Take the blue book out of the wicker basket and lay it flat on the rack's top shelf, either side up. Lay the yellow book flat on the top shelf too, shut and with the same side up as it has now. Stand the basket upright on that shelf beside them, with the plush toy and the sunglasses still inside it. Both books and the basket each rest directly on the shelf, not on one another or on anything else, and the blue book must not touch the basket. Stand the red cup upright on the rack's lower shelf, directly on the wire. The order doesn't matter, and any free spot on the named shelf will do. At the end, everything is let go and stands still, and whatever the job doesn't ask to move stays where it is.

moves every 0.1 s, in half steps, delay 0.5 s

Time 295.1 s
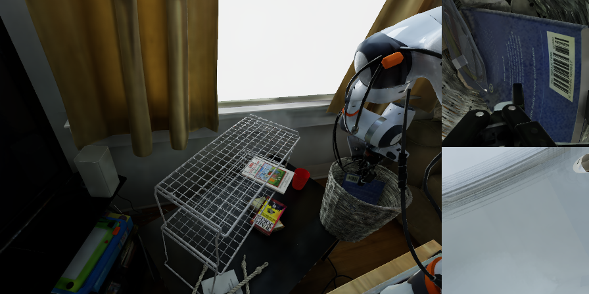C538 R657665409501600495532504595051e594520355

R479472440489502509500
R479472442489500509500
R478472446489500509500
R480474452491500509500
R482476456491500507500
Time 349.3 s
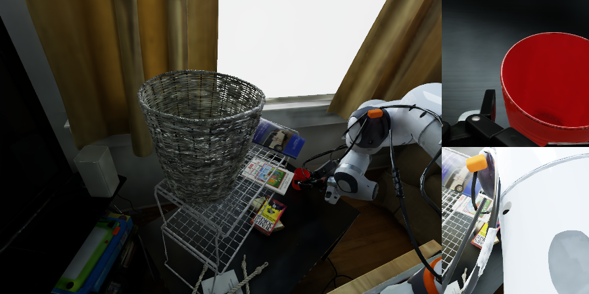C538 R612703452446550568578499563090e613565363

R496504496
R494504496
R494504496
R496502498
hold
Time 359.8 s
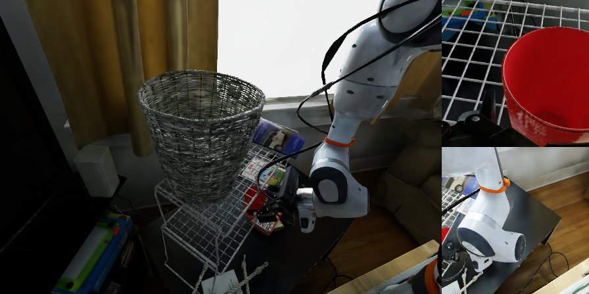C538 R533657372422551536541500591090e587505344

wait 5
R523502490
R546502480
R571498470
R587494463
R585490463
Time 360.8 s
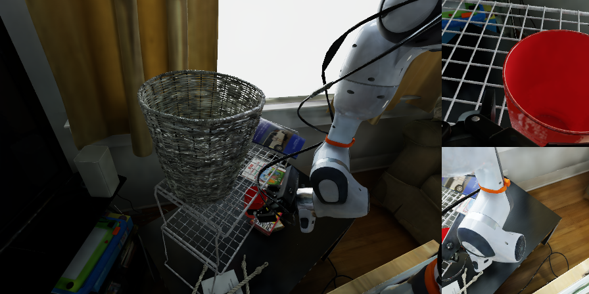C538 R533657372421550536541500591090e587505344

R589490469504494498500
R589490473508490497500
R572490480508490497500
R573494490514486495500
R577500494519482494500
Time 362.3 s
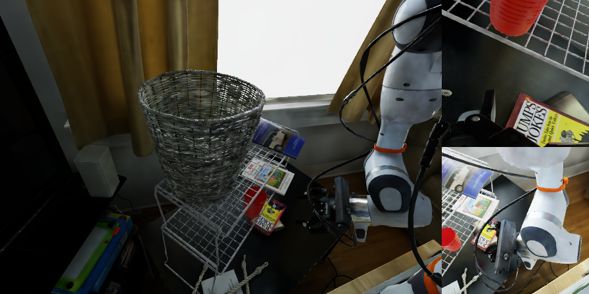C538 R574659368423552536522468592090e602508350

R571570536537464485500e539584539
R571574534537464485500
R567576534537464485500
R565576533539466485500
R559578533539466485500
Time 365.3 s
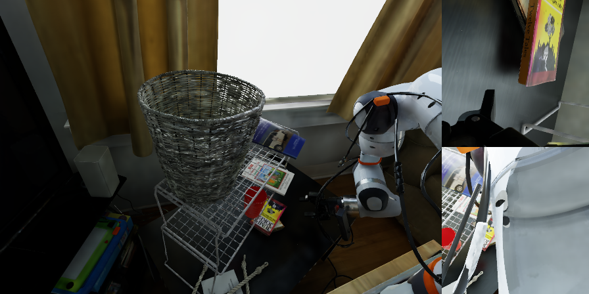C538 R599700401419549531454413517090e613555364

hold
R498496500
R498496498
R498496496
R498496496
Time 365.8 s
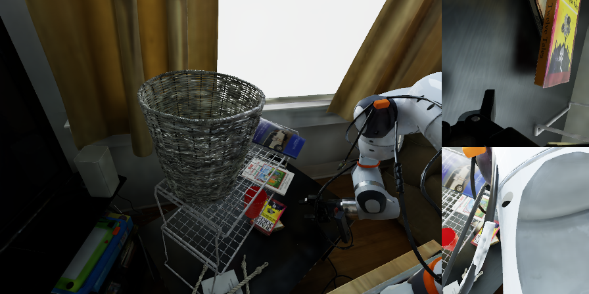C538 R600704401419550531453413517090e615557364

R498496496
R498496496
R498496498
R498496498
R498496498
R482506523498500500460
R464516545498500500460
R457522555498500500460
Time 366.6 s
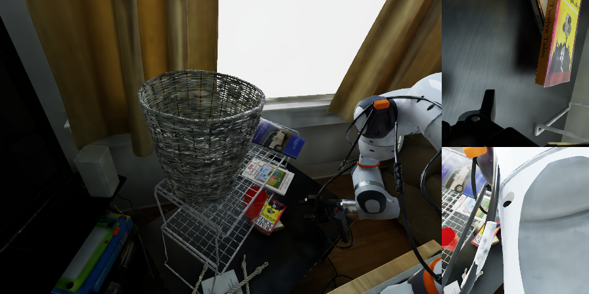C538 R600704401419550531453413517090e615558364

R454530548498500500468
R457540535498502500478
R460546525498502500488
R462546519
R466542519e492540497
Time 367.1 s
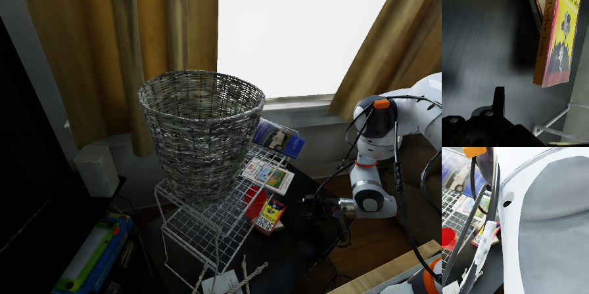C538 R596704404419550531453413516067e614558364

R468536519e494534496
R472530520498506502500
R476524520498506502500
R480522518498506502500
R480522518498506502500
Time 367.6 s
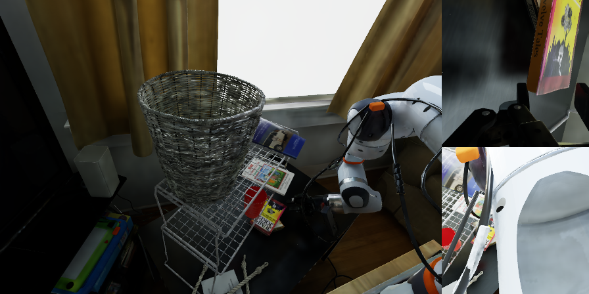C538 R588708408419550529452414515044e611561364

R485520515498506502500
R485522515498506502500
R483522513498506502500
R487522511
R485522511
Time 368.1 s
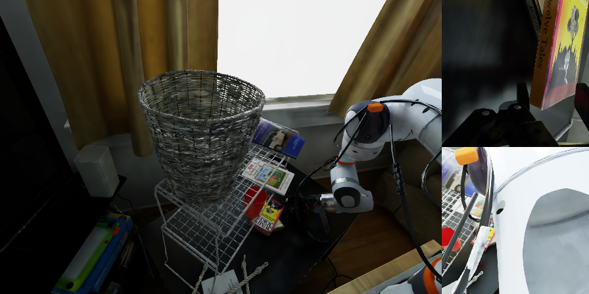C538 R583709411419551529452414516044e610563364

R485522511
R487522509e498522498
R489520509e498520498
R493518507
R498516506
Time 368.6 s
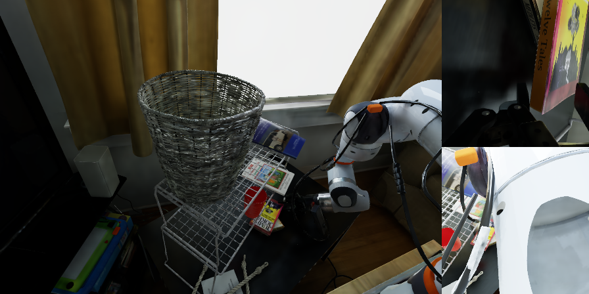C538 R581710412419550529452413516044e610563364

R500516506
R500516504
R502514504
R502514504
R502514502
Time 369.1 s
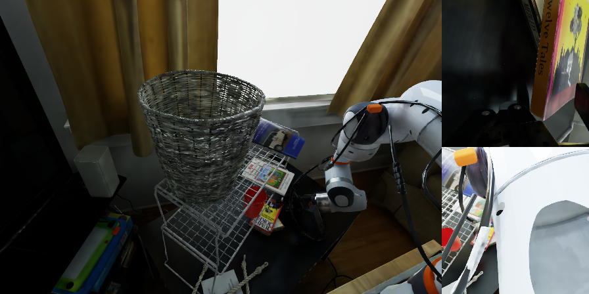C538 R580711412419551529452414516044e609564363

R502514500
R502514498
R502514496
R500514496
R500514496
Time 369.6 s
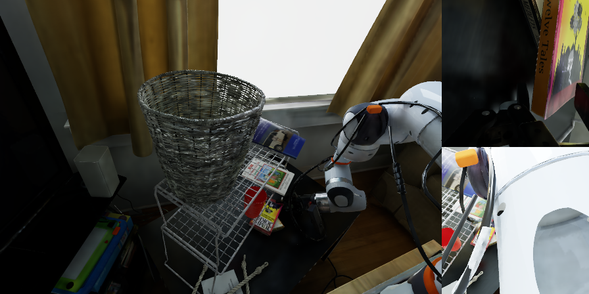C538 R579711413419550530453413517044e610564363

R502514496
R502514496
R500490498507500515460
R498468500511500531460
R498448500517500540460
R502434500518498544470
R506432498517496536478
R508436497516496527482
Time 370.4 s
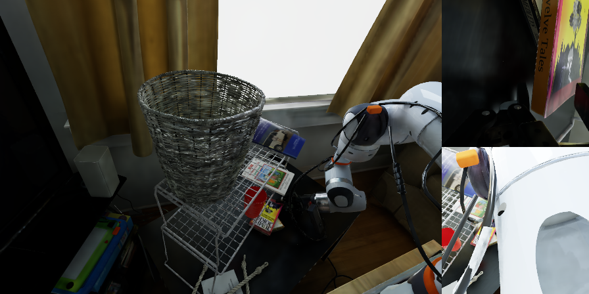C538 R579711413419549531454413518041e611566363

R503452492511494517485
R495458494509494513485
R489464493507492509485e516488499
R489466493507492509490
R491468493505492506490
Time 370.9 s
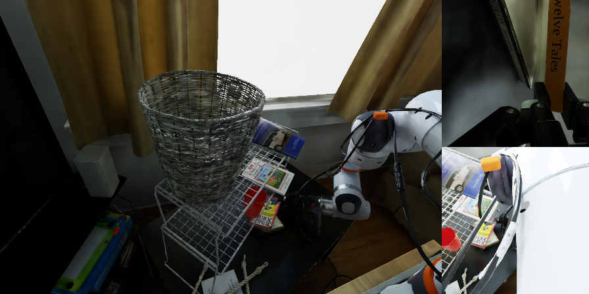C538 R581705414411529536474404512016e618570362

R497470494505494506490
R498472496503496506490
R498478498
R498482498
R498488500
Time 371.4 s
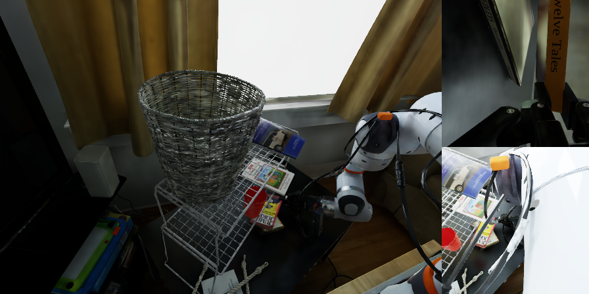C538 R580703414410525536477403510016e621571361

R498492498
R498494496
R498498494
R498500494
hold
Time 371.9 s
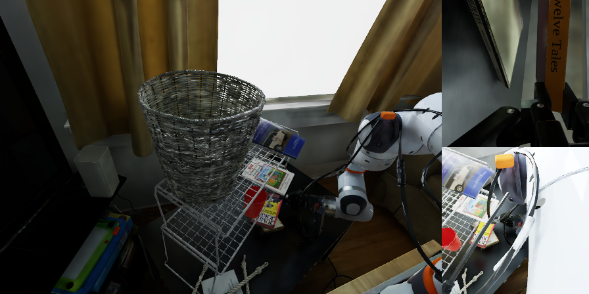C538 R580700414409522535479402508016e622570361

hold
hold
hold
hold
R516494495502500502490
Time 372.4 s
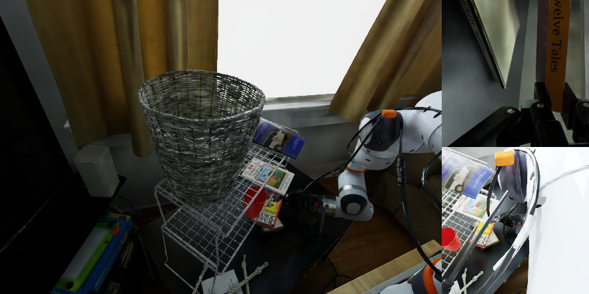C538 R580699413409522534480402508016e622569361

R533488489503500506490
R543476463503496506490
R549468440502492506490
R541472443500494504490
R532466434498492502490
R520460427498490502490
R517456419496486500490e516448503
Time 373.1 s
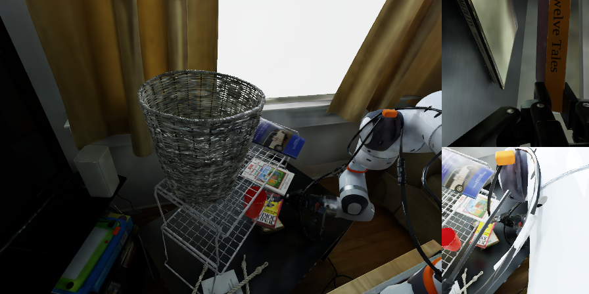C538 R582698412408520534481402507016e623568361

R516438403494484500490e512426503
R517420389494484498490
R518402383494484498490
R514388381494484496490
R507374390494484496490
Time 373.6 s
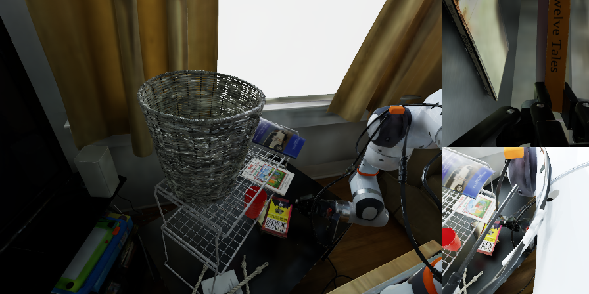C538 R587693399406519528482402507016e627563361

R502364398495486494490
R495352417496488496490
R491342435498492496490
R492334455500496500490e480336450
R492330469e485336435
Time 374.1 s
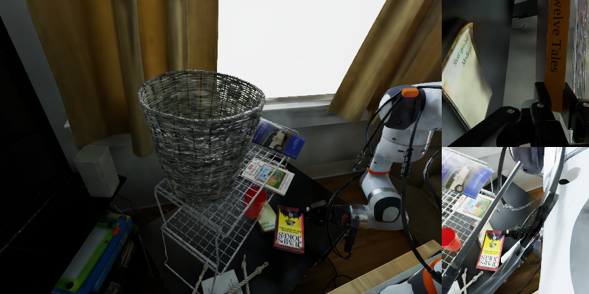C538 R589679378404520517481402508016e627548361

R493328483504506504490
R493326493504510504490
R489328507503514508490
R489330515503516510490
R488340525503518512490
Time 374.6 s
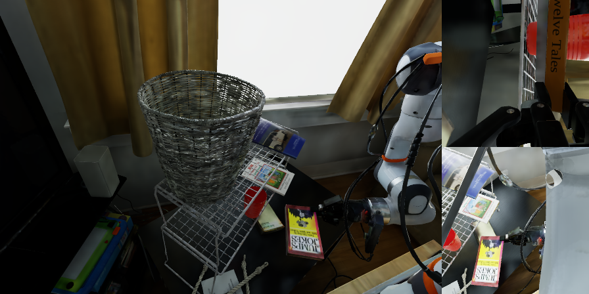C538 R587653364403520511481402508016e624524356

R488350529503518512490
R480370543503520512490
R473386556503522512490
R462422575503524510490
R451450586503524508490
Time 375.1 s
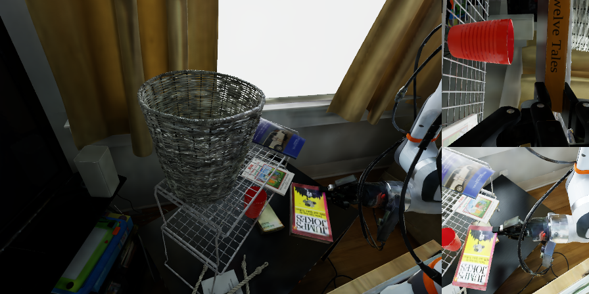C538 R583624364403512519489401504016e623500342

R446490590502522506490
R444518590500520502490
R462530575498516500490
R468546568496514498490
R475554564498512498490
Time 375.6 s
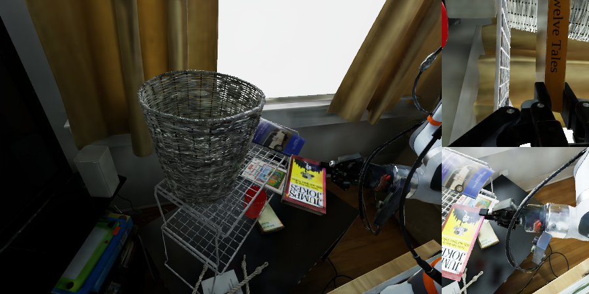C538 R577605370405503531497400501016e620488330

R479554564500512498490
R485558557500508496490
R490558551
R496554546
R498550544
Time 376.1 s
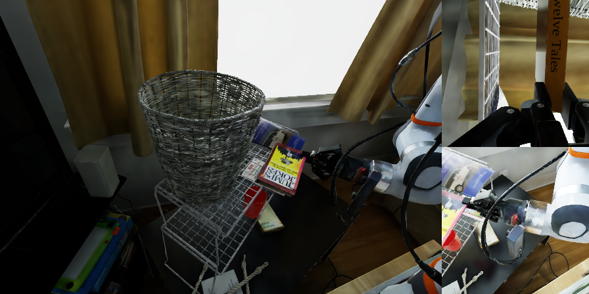C538 R566607379408500540500400501016e615489332

R501542542
R499538540
R499536540
R499536538
R499536538
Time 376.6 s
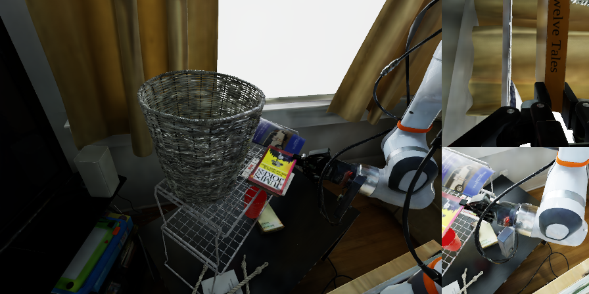C538 R563613382409501542499400501016e613494338

R499532538
R501526536
R501520534
R503516534
R503514534
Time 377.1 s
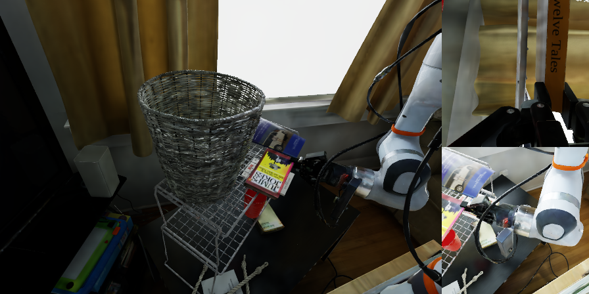C538 R562617383409502542499400501016e613497341

R503514534
R502514528
R501512518
R503510510
R505508506
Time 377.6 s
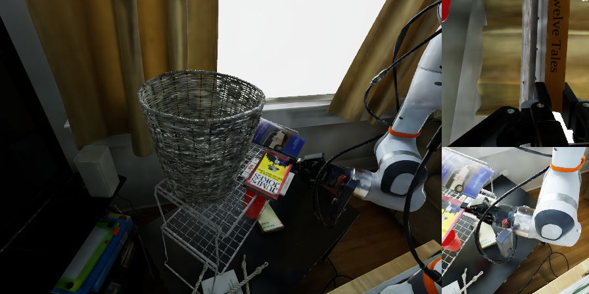C538 R562618384409502542498400501016e613498342

R506506504
R506506502
R506506502
R506504500
R504504500
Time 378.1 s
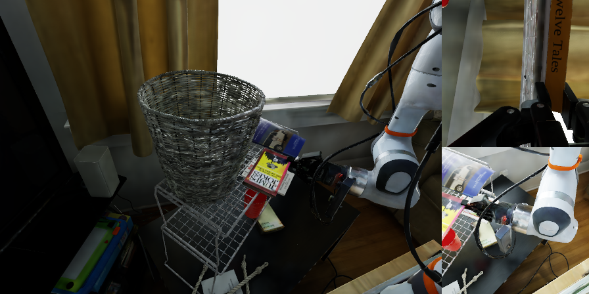C538 R562619387409501542499400500016e612500344

R504504500
R504504500
R504504498
R504504498
R504504498
R504504498
R504504498
R504504498500500498530
R504504498500500498530
R504504498500500498529
R498494498500498502519
R492490497502498504510
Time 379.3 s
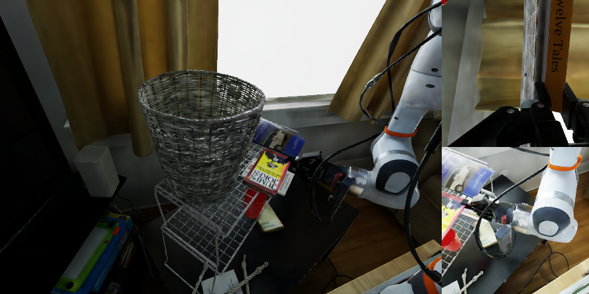C538 R562619388410501543499400500016e612500344

R490490497
R490490497
R490490497
R490490497
R494490498
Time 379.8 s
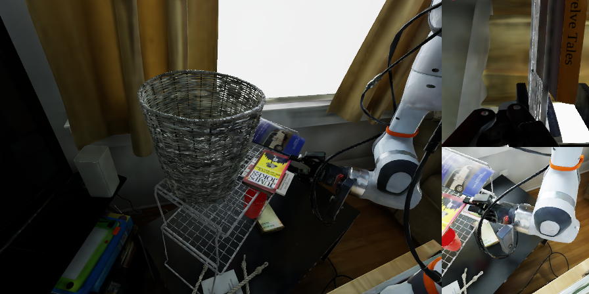C538 R564621388410504544497400501046e612500344

R496494498
R500496498
R513498491
R525500486
R550498476
R573496468
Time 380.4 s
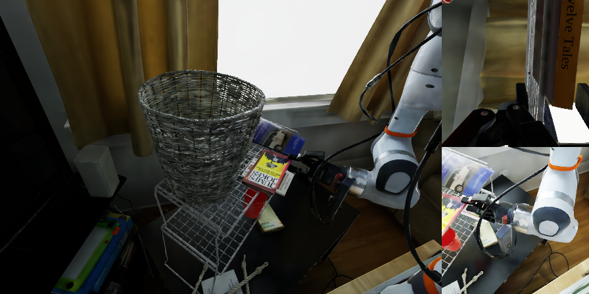C538 R562620388410502543498400501046e612500344

R581470465497502490500
R579444464492502481500
R559406469488502471500
R542376475485502465500
R520358482485502465500
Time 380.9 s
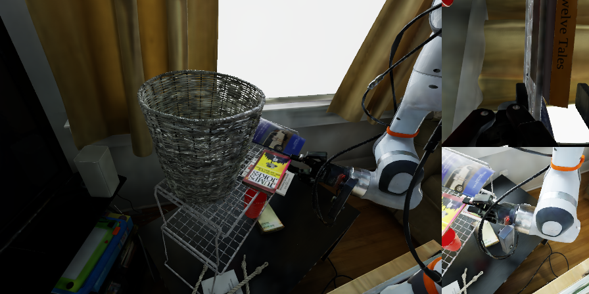C538 R566620386409502542499400501046e614499342

R506354480487504467500
R496388478492504477500
R494428475495504486500
R498466474497504494500
R500494478496504496500
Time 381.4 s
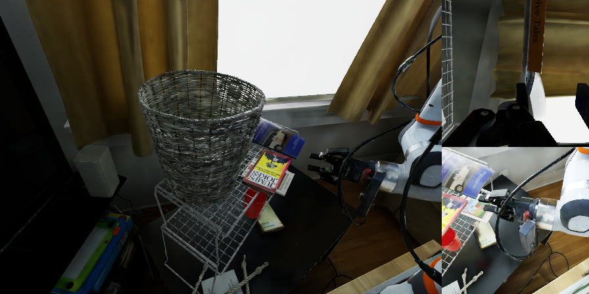C538 R579611383410517540484402508046e616487327

R501506482496504496500
R503506488496502496500
R503500492
R502494498
R500492498
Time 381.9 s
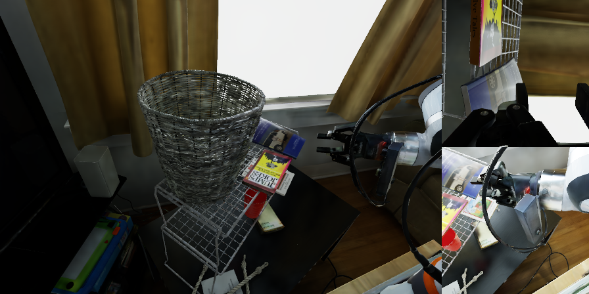C538 R578596382412525540477403510046e615474301

R500492500
R500496498
hold
hold
hold
